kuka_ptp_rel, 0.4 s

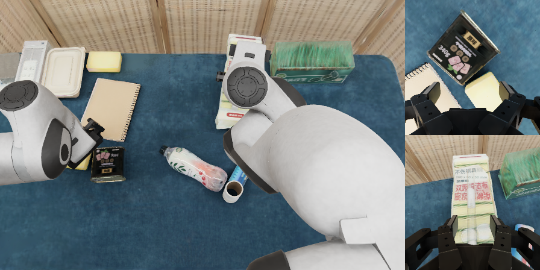R joints 35 23 -29 -125 -36 178 13, 665 -145 162, 56 -11 -82, -19 -98 -1, 47. L joints -5 9 9 -143 -4 153 92, 476 283 91, 2 0 -100, -77 64 -2, 85. Camera 222 -34 865, 37 0 -93, 1 -100 1

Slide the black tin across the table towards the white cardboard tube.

R: PTP_REL {A1 -6.02, A2 -4.46, A3 5.77, A4 -4.43, A5 8.31, A6 -6.80, A7 0.16}
R: GRIP(57.1)
L: PTP_REL {A1 0.23, A2 3.34, A3 -0.45, A4 0.62, A5 -1.20, A6 2.59, A7 0.77}
